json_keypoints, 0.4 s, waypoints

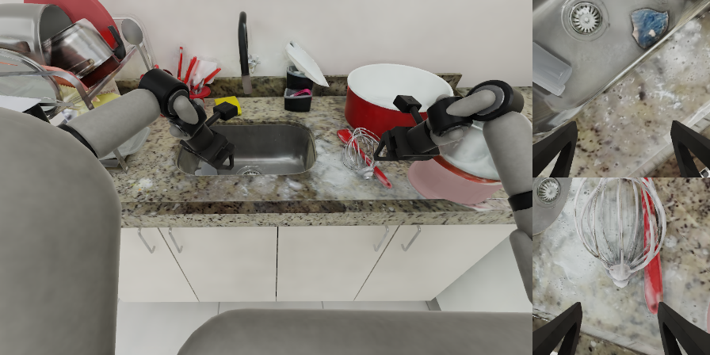R 553 -219 105, 43 29 -86, 25 -95 -20, 60. L 556 196 90, 31 -25 -92, -61 -79 1, 74. Base. Camera 65 59 532, 70 3 -72, 2 -100 -2
{"right": {"points": [502.0, -253.6, 207.9, 543.4, -180.7, 113.2, 563.1, -256.6, 97.2]}, "left": {"points": [519.5, 226.2, 200.3, 527.6, 159.0, 90.6, 585.1, 233.2, 89.5]}, "base": [0.0, 0.0, 0.000]}

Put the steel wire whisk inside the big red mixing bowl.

{"right": {"points": [500.8, -256.9, 201.8, 542.2, -183.3, 106.9, 560.9, -262.9, 90.0]}, "left": {"points": [519.6, 226.4, 200.4, 527.6, 158.9, 90.8, 585.3, 233.5, 89.7]}, "base": [-0.1, -0.1, 0.000]}
